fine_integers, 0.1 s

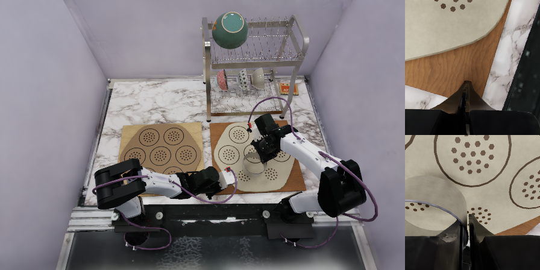R 218 -223 82, 21 6 -98, 48 -88 5, 5. L 112 -38 31, 23 -73 -65, -95 -30 0, 0. Camera -165 40 972, 50 0 -87, -1 -100 0
21842,-22330,8167,-30228,-7779,-3420,469,11208,-3790,3075,19904,-14658,9241,0

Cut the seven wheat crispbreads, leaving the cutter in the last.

19703,-19203,7115,-30517,-7345,-3266,0,10532,-1831,931,20573,-15149,8419,0
